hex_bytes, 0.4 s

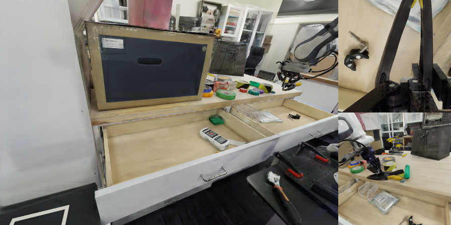R 775 213 902, 23 94 25, -72 -1 70, 13. Camera 309, 4 47 88, 100 -9 0

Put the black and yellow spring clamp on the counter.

4EC8718D27C7802752FFF
